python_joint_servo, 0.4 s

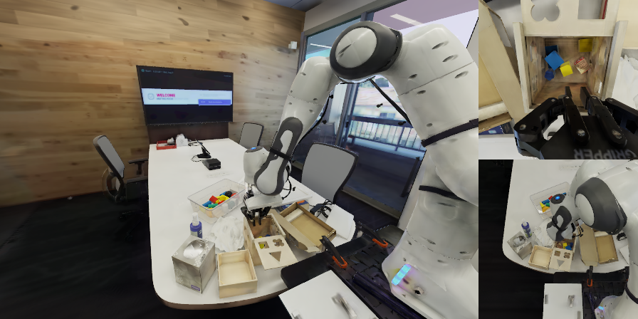R joints 30 34 -2 -130 -11 160 50, 442 235 131, -3 -9 -100, 20 97 -10, 22. Camera -106 577 656, 86 -39 -34, -41 -91 2
arm.servo_j([0.521, 0.594, -0.029, -2.273, -0.196, 2.799, 0.867])
arm.gripper.move(0.022)

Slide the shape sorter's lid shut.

arm.servo_j([0.586, 0.448, -0.037, -2.403, -0.209, 2.777, 0.934])
